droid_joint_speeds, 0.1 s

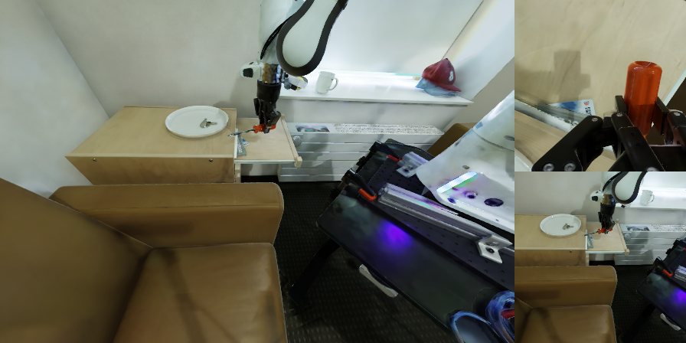R joints 16 29 2 -128 -7 158 -54, 518 171 101, 2 -2 -100, -97 22 -3, 30. Camera 153 573 424, 48 -50 -72, -68 -73 6

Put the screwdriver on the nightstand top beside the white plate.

[0.11, 0.07, -0.01, 0.20, -0.01, -0.12, 0.26, 1.00]
